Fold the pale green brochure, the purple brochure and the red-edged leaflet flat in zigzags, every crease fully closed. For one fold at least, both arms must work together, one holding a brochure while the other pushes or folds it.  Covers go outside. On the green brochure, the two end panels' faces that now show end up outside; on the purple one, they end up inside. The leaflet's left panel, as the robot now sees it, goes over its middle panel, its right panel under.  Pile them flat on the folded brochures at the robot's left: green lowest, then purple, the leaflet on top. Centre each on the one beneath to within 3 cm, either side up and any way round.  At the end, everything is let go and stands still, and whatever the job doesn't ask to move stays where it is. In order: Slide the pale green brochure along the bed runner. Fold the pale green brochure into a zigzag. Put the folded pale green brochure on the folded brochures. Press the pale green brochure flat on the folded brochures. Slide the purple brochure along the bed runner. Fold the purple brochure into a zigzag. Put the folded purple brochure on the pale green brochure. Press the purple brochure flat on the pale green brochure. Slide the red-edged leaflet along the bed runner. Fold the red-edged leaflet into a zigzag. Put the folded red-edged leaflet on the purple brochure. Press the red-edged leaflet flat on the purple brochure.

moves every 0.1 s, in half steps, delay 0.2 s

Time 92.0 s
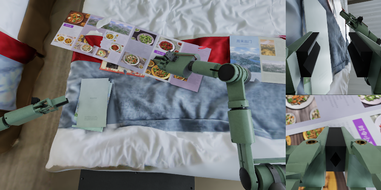C575 R504681340440564548562500578000e571642225 L413671292588520543524403495033e296597225

R480502495
R482502497498496500500
R484500497
R486500497
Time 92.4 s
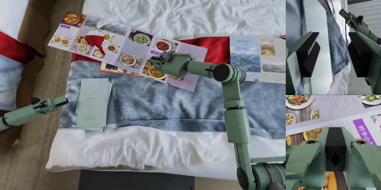C575 R501681340439564547561500579000e569641225 L413671292588520543524403495033e296597225

R486502497
R486502497
R488502497
R490502497
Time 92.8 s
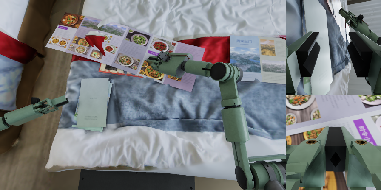C575 R498681340438564546560500580000e567640226 L413671292588520543524403495033e296597225

R492502497500498500500
R492502497
R492500499
R492500499
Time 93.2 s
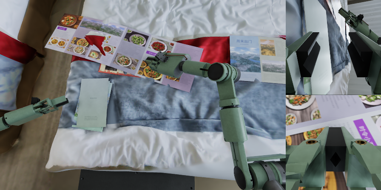C575 R496681340438564546560500580000e567640226 L413671292588520543524403495033e296597225

R494502496e508500503
R494502498e510500503
R494502498
R496502498
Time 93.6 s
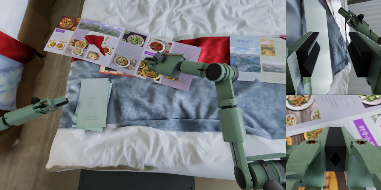C575 R494681339438564546560501580000e567640226 L413671292588520543524403495033e296597225

R496502498
R494502498500498500500
R494500498
R496502498
